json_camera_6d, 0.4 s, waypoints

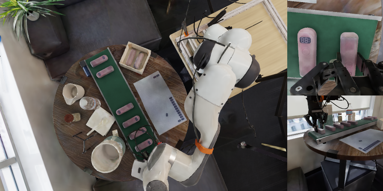R 38 327 878, -1 7 100, 55 83 -6, 30. Camera 963, 0 -8 -100
{"arm": {"position": [0.038, 0.327, 0.878], "rotation": [0.833, -0.552, 0.046, 0.553, 0.831, -0.057], "gripper": 0.030}}

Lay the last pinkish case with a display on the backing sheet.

{"arm": {"position": [0.039, 0.320, 0.844], "rotation": [0.836, -0.547, 0.038, 0.549, 0.834, -0.061], "gripper": 0.000}}
